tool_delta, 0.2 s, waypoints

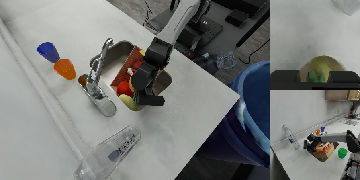R 17 549 225, -20 86 -46, -97 -24 -2, 13. Camera 515, 0 89 45, 100 0 0

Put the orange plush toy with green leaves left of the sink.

R542523434492511498487
